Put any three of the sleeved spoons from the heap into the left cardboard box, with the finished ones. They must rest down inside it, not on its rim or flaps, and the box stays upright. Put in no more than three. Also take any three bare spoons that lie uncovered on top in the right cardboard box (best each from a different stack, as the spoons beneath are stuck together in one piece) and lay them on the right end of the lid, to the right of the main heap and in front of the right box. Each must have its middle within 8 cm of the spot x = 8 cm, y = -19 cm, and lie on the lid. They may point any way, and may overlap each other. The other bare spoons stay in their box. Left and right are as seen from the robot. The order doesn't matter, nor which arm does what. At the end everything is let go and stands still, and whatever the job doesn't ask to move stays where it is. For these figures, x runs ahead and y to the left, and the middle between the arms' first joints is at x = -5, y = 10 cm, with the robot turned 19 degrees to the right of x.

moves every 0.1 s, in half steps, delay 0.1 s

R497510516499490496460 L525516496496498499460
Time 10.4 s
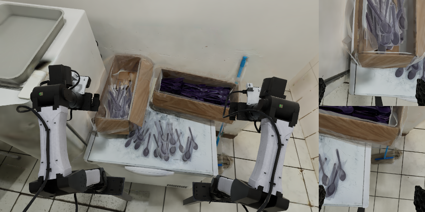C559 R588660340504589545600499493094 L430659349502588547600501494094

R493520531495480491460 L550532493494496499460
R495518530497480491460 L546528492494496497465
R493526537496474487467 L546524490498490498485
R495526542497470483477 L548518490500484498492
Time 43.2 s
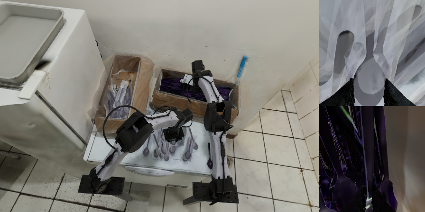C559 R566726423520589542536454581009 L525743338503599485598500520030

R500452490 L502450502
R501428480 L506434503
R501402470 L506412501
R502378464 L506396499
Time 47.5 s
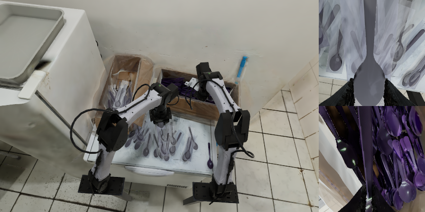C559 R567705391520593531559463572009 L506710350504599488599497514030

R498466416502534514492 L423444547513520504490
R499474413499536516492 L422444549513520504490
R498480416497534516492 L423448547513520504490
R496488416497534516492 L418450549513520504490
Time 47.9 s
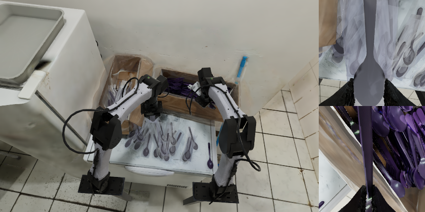C559 R568705380520594526572467561009 L495704356504599490600497509030

R496492416497534518492 L416454548513520504490
R496496418499534518492 L419458547513520504490
R495500424499534518492 L416462550513520506490
R497506426501536518492 L416466550513520506490
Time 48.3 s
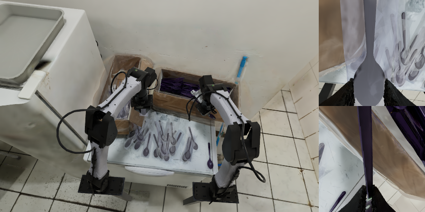C559 R568709368518596519583474549009 L484700363503600493600497504030

R495508434501536516492 L418470551513520506490
R495514438503536517492 L414480550513520506490
R496518442503536517492 L414486552511520506490
R495518446503534517492 L418490553511520506490
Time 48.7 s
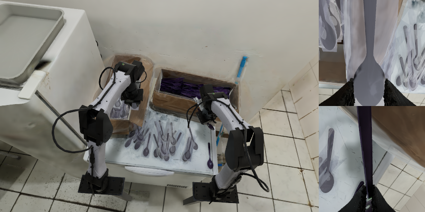C559 R568715356515598512592481536009 L472697370503600497600497499030

R497522447503536519492 L419500555511520506490
R497526445505540519492 L419518555509520508490
R499522449505538517492 L430528551507518507490
R498524451505538519492 L440554554507516507490
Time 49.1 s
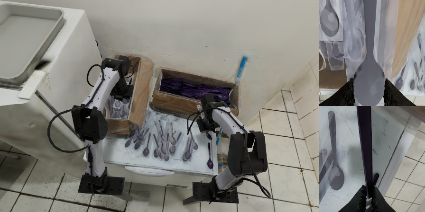C559 R568723346511599507597488520009 L460695375504600501600496494030

R496530453505540519492 L448576556509516508490
R497526461505536517492 L459582550507514507490
R496534467504530515492 L468596541505510507490
R495536481506524513492 L481592541507508507490
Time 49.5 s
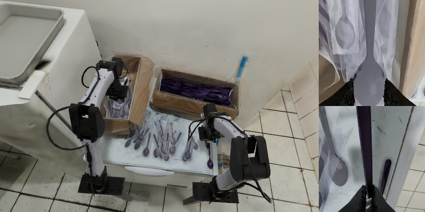C559 R569731337506600503600494503009 L453701379503600502599497490030

R496536485506520511492 L486590534505508507490
R495534493507512509492 L488578534507506505490
R496530501507508507492 L488568532507504505490
R495530503505504505492 L487562528505504505490
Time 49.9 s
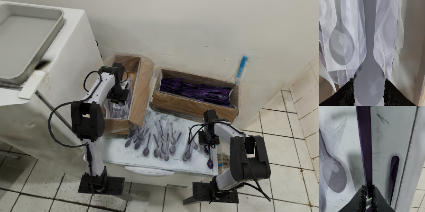C559 R568738334502600504600498494009 L453711380503600502599497488030

R498528500 L485556526505504507490
R498522498 L486552524503504507490
R498518498 L484550520503504507490
R498516498 L484550520501504506490
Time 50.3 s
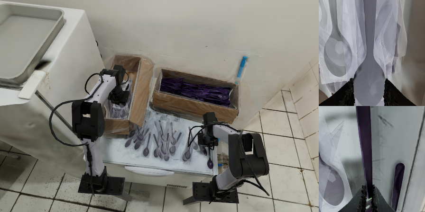C559 R568743334502600506600499493009 L453715382503600504599497488030

R499518496 L485550516501502506490
R499518494 L485548518501502506490
R499514494 L483546515501502506490
R499508494 L483540515501502506490
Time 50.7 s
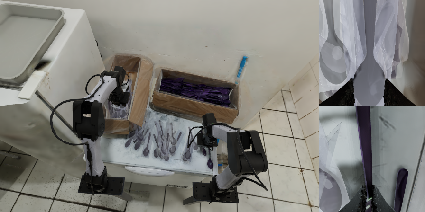C559 R568746335502600506600499493009 L453717382503600504599497487030

R499502494 L483536513499502506490
R497500491495502503514 L483534513499502506514
R498500489495502503514 L484534511499502506514
R498500489495502503512 L486528510499502506513
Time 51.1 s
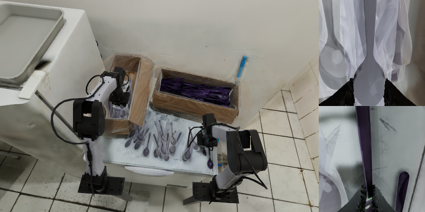C559 R568746335501600507600499493015 L452720383503600504599498487036

R499500492 L491514507
R499500492 L497504504
R501500492
R501500492
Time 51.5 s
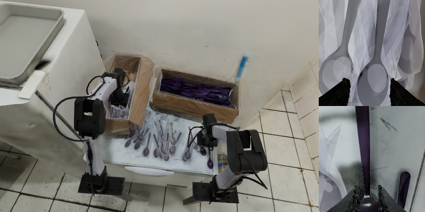C559 R568746335500600507600500493021 L451722384501600504599500487043

R501500492
R499500492
R499500494
R501500496
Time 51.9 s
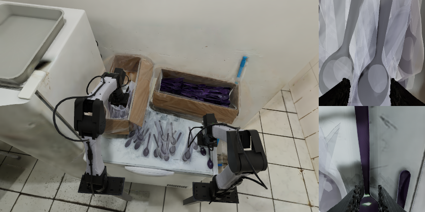C559 R568746335500600506600501492021 L451722384501600504599500487043

R500498498
hold
hold
hold
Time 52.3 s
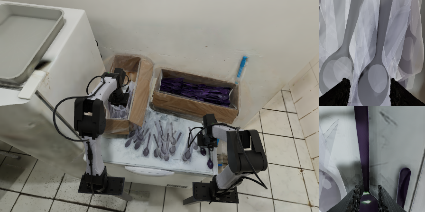C559 R568746334500600505600500492021 L451722384501600504599500487043

hold
R501464504 L503472494
R501430504 L503444492
R510408524503486494519 L509410485
R518396550508474489519 L514382480
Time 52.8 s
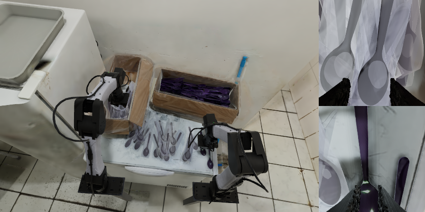C559 R568743332500600503600500492026 L451720384500600503599500487043

R528406558505462483510 L535384461
R536418551502454476500 L556390445
R540426548501452474500 L573406433503498496500
R543432546501452474500 L576420436505496497500
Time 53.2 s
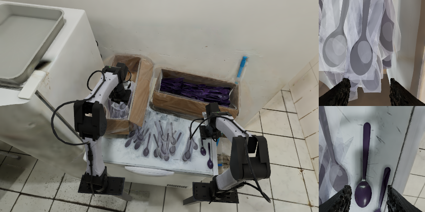C559 R570729341503600507600496507040 L456710380500600502599500484043

R540446537500458478500 L560436446505494495500
R540452537498460477500 L557456441501492496500
R537454541496458475500 L558470433499490496500
R535456543498462477500 L556474437499492496500
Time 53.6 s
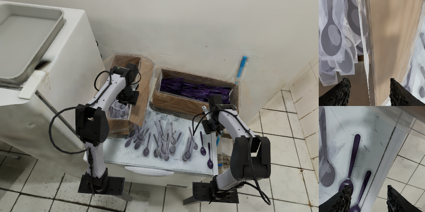C559 R574721347509599510596489525040 L467704374501600503598500482043

R536452547500460476500 L558476433501492494500
R538450547500460476500 L556480433505492493500
R537454545500462478500 L549482440505490493500
R538456549502462478500 L549490442508492491500
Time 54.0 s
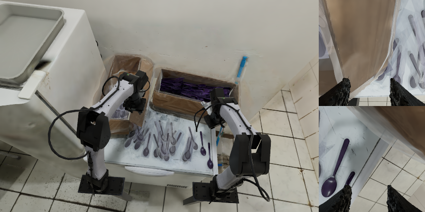C559 R577714353515598512589481541040 L476706363499600498598501481043

R538458551500460476500 L546498445510490490500
R536462549500464478500 L538502446510490490500
R539460558502462476500 L536508445510492488500
R542460560502462476500 L534512447511492486500
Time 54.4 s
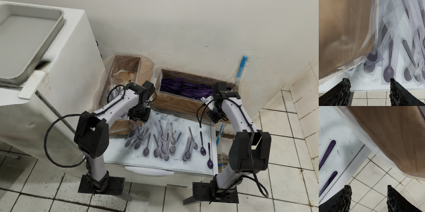C559 R581709360519597516580475555040 L481710352498600497598501482043

R541464558502464476500 L529512450511492486500
R545468569502464478500 L529512452511492486500
R549470578502466478500 L530514455511492484500
R553468591502466478500 L531518451511492486500
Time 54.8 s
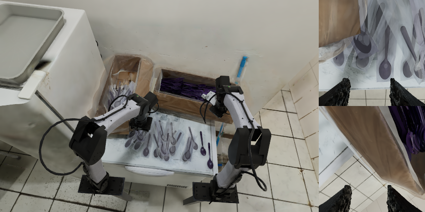C559 R585705367523595520569470566040 L483717343498600498598501482043

R556474595504466478500 L531522453509492485500
R554480595502464478500 L532526459509492485500
R555486593502466478500 L529528462509492483500
R541490568501474480500 L526512478509492483500
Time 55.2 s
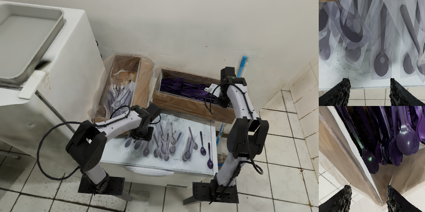C559 R592702381526594524556465575040 L484724333498600498598501481043

R541498568503472480500 L529514483509492483500
R542504572504470478500 L533520485509492483500
R546506583506470479500 L530528479507494485500
R543518579507478483500 L527528482504494487500
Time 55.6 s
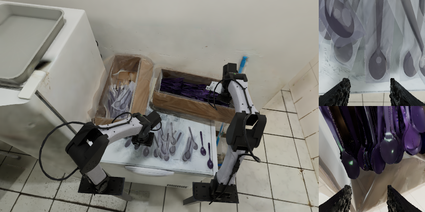C559 R596704388527593525545465582040 L485731329500600499598500482043

R535520567509484485500 L527524495506494487500
R528518558510490488500 L527524499504494487500
R525512555512492490500 L521524496502494490500
R524504551514494490500 L517520495501496492500
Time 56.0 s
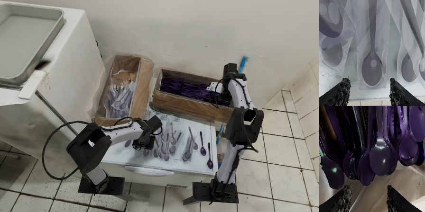C559 R599710393528593525538465586040 L487735328503600502598498483043

R522502547514496490500 L517516495499496492500
R519502542512498492500 L517514495499496492500
R517508540512498492500 L515514495499496494500
R516514535510498492500 L514514492499496494500
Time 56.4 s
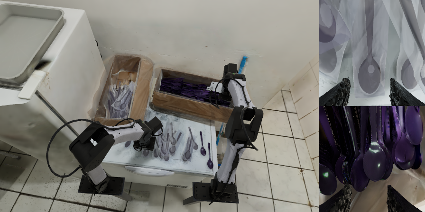C559 R601712396528592527537464586040 L488738328503600502598497483043

R516512535510498492500 L512514492499496494500
R517514531510498492500 L512514492499496494500
R516514527507498493500 L511510494499496494500
R514514523505498493500 L511504494499496494500
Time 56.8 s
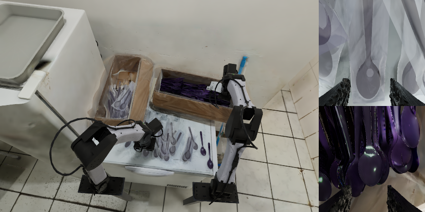C559 R601713397529591529537461585040 L488741328504600502599497483043

R515512521503498492500 L509500493499496494500
R515512521503498492500 L509500493499496496500
R515510521503498492500 L508500491497496495500
R515508521505498493500 L508500491497496495500
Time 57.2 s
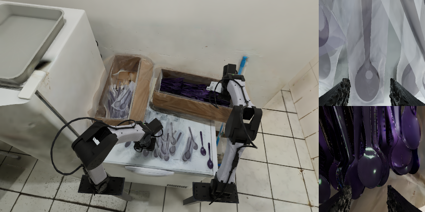C559 R601714398529591529536462585040 L489741328504600503599496483043

R513502519505498493500 L507500493
R512496514505500495500 L505498495
R507494509 L505498497
R503498505
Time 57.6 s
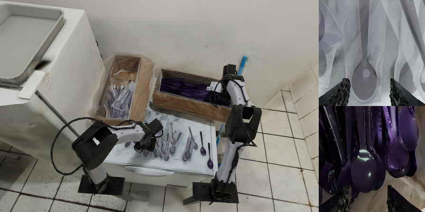C559 R602715400530590531535460585040 L489741327505600502599495485043

R501496504
R501494504
R499494504
R500494502
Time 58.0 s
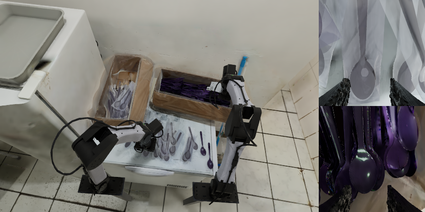C559 R603715400531590531534459585040 L490741327506600501599494485043

hold
hold
hold
R500508498 L497506495500502502508
R502514498496500501500 L495516491497502506508
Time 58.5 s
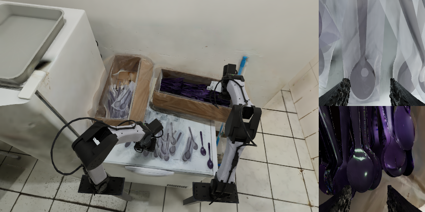C559 R603714400531590531534459584040 L490741327506600501599494485045

R503520496 L494522489495502507505
R503524496494500501500 L493526491495500507500
R501518496494500501500 L493522493495500507500
R499518496 L493520495495500507500
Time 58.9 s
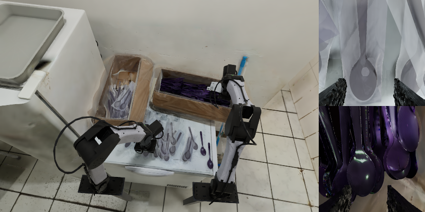C559 R603717401531590530535460585040 L489743325504600499599496484051

R499516496 L491520494495500507500
R499512494496500501500 L491520494495500507500
R499516492494500501500 L491520494495500507500
R499520492494500501500 L491520494495500507500
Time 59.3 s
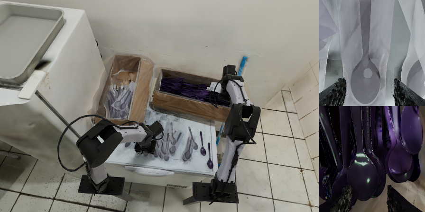C559 R603718401531590529535461585040 L488745325502600497599498484051

R499518492494500501500 L493518495497500506500
R499512494 L494514497
R499508494 L494510497
R499506494 L494510497
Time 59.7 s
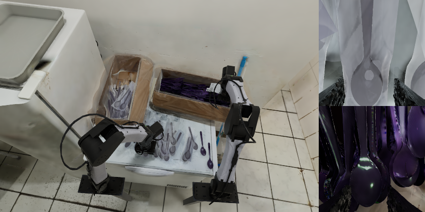C559 R603720401531591528535462586040 L488746324501600496599499484051

R499504494 L494510497
R499504494 L494508497
R499504494 L496506499
R499504494
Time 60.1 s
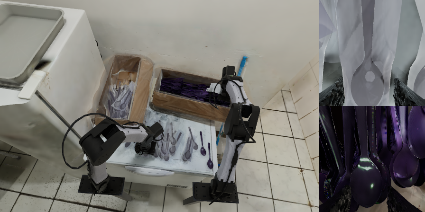C559 R603720401531591528535462586040 L488747324500600496599499484051

R499504494
R499504494
R499504496
R498502498
hold
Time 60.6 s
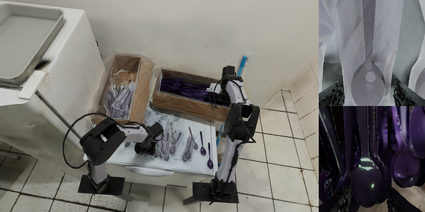C559 R603720400531591527535462586040 L488748324500600495599500484051

hold
hold
hold
R500500500500500500460 L500498500500500500460
R500500500500500500460 L500498500500500500460
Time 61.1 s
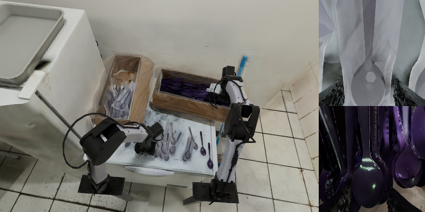C559 R603720400531591527535463586035 L488748324500600495599500484042

R500500500500500500471 L500498500500500500468
R500500500500500500471 L500498500500500500471
R500500500500500500471 L500498500500500500471
L500498500500500500471
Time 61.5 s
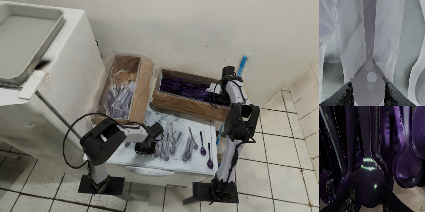C559 R603720400531591527535463586030 L488748324500600495599500484030

R500486502504500501490 L500484500
R501470504508500499490 L500470500
R502446502506500499490 L500450500
R502422498506500499490 L502430498
R502406498508500499490 L506406501
R503406494506500499490 L508394501
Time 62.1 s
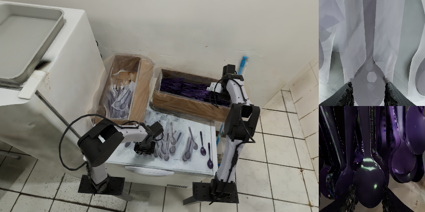C559 R603716401531591527535463586030 L487744323499600494599501484031

R502428488 L502412498
R500442488 L497436493
R500458488 L493456491
R501458492506498499490 L495460493
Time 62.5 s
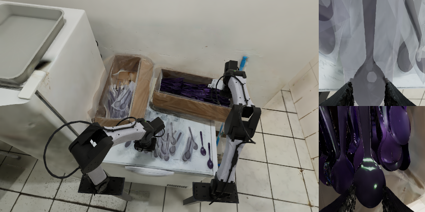C559 R604711400531591527535463586030 L488734323499600495599500484031

R501456496508498499490 L500456498
R502456498508500499490 L506454503
R500462500508500499490 L506460503
R498478502 L506468503
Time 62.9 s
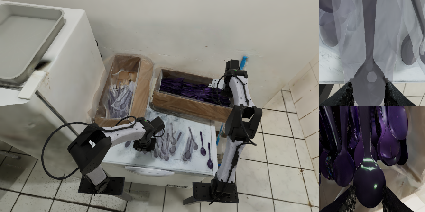C559 R604708399531591528535462586030 L487732322498600494599501484031

R498494502 L506472503
R498504502 L506472503
R498506502 L508472503
R498506502 L506476503
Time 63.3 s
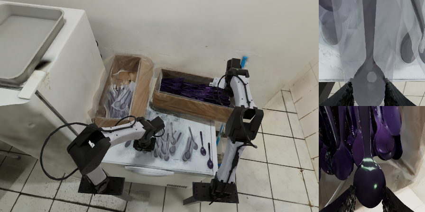C559 R604705399531590529535460585030 L487730322498600494599501484031

R498506502 L504486503
R500506502 L500496500
R498506502
R498506502
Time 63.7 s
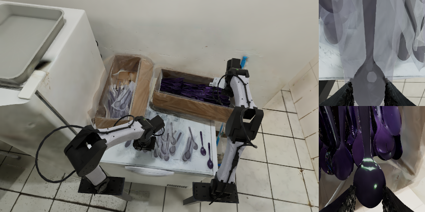C559 R604705399531590529535460585030 L488728323499600496599500484031

R500506502
R500506502
R500506502
R500506502
R500506502
R500506502
R500506502
R500506502
R500506502
R500504502
R500504502
R500504502
R500504502
R500504500
R500504500
R495474481 L494478509
R488446461 L489454516
R478432437499508504490 L480432523502500500490
R468418415499516506490 L468420523
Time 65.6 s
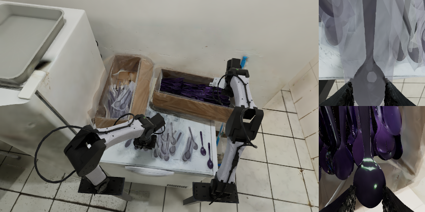C559 R604705398531591529535461585030 L489724325500600497599499486031

R473426424501518506490 L464436510
R467446423500528510490 L460436509499504504490
R461474420498536514490 L455436512499506506490
R466488425496534513490 L459444513499506504490
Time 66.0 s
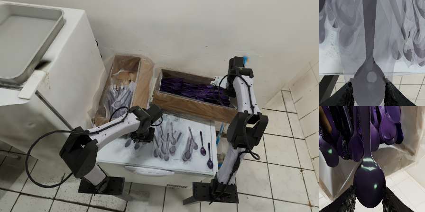C559 R601696390530591528543460581030 L486714329502600498599498488031

R463486420497538516490 L453442524501506504490
R462478418501542516490 L444444529501508506490
R466474429502538514490 L449454526501508506490
R462476426502540514490 L445464535501508506490
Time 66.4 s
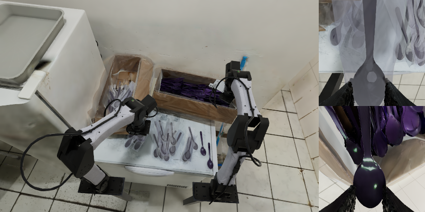C559 R597698381529594521559466573030 L482706335503600500599497490031

R459486422501544516490 L438476540499510506490
R462492424499536516490 L445482535499510506490
R457494419501538516490 L444490543499510506490
R456496417503542519490 L443500547495512507490
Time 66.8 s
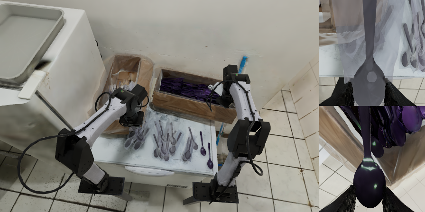C559 R593698373527595516572469562030 L474700343503600503600497491031

R458496426501536516490 L452504540495512507490
R458502428504536515490 L452506540495510507490
R455510423502536514490 L455506535495512507490
R451522410501536516490 L452506540497510506490
